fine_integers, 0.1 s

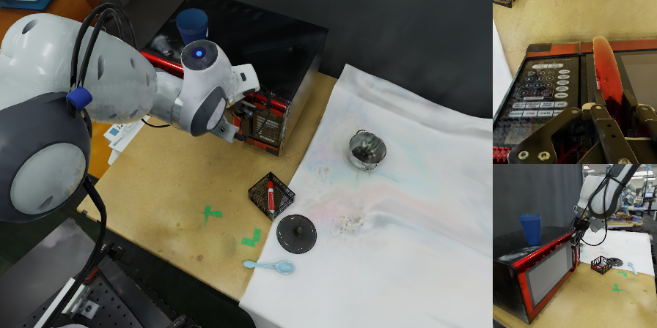R 694 118 220, 34 5 -94, -18 98 -1, 23. Camera 288 -253 966, 36 30 -89, 64 -77 0
69416,11830,21975,-2514,27830,300,2311

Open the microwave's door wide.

66221,11723,21929,-1432,28018,255,31
